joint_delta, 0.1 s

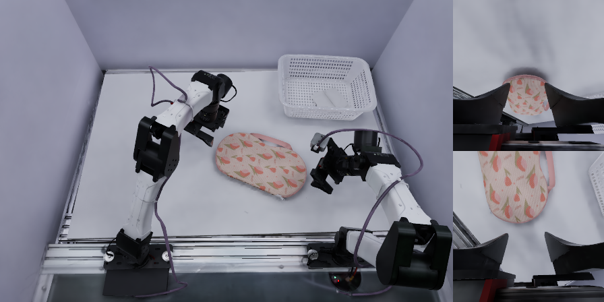R joints -7 65 39 -39 -37 -59, 237 -253 98, 38 56 -73, 86 -51 6, 87. L joints -29 133 122 -79 -10 -93, 393 81 87, 8 15 -99, 90 -44 0, 85. Camera -167 42 954, 49 0 -87, -1 -100 0

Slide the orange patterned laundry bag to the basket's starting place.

R501509497464458475501 L502501504485483507501
